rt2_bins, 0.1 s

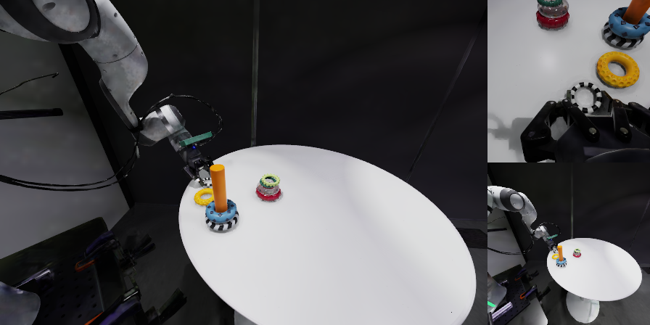R 559 123 14, 11 -67 -73, -98 -18 2, 59. Camera 255 -416 428, 60 64 -48, 72 -69 -2

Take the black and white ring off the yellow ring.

0 128 128 128 128 128 128 112
